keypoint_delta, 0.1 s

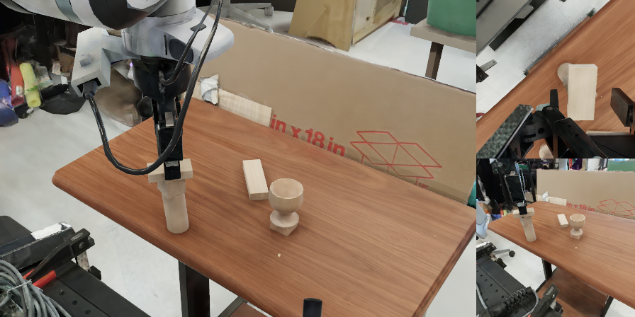R -92 438 622, -1 100 -1, -19 1 98, 58. Camera 550, 0 57 82, 100 0 0

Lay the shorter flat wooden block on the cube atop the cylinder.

R498446497502501502502500502
